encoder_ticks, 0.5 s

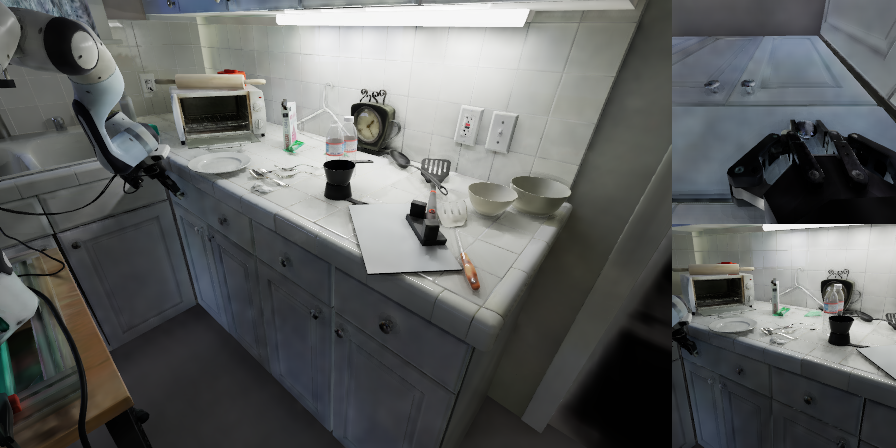R joints 34 53 9 -95 -66 154 97, 531 473 -136, 42 1 -91, -3 100 0, 32. Camera 133 -776 419, 62 60 -51, 70 -71 1
2438,2655,2151,964,1301,3802,3155,32

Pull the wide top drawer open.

2467,2621,2136,902,1262,3818,3229,0
